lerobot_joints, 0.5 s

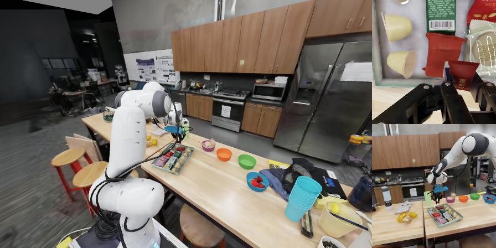R joints 20 23 0 -108 -1 132 14, 593 213 90, -2 -1 -100, -11 99 0, 24. Camera -127 -335 701, 75 49 -44, 52 -85 -5
{"j1.pos": 19.8, "j2.pos": 23.5, "j3.pos": -0.1, "j4.pos": -107.8, "j5.pos": -0.6, "j6.pos": 131.9, "j7.pos": 13.6, "grip.pos": 27}

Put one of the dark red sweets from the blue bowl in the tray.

{"j1.pos": 20.1, "j2.pos": 28.5, "j3.pos": 0.2, "j4.pos": -107.1, "j5.pos": -0.7, "j6.pos": 136.9, "j7.pos": 13.8, "grip.pos": 45}
